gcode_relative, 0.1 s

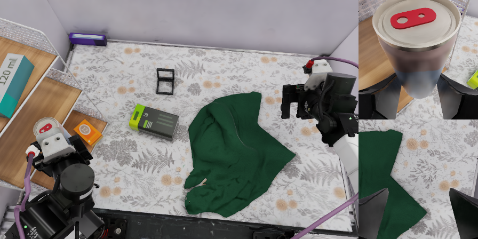R 413 -306 202, 72 0 -70, 14 -98 15, 92. L 202 347 284, 81 57 -17, 56 -82 -8, 53. Camera 54 50 854, 39 2 -92, 8 -100 2

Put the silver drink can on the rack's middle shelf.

T2 G91 G1 X-0.3 Y0.3 Z-0.4 A0.0 B0.0 C0.0 S11.6
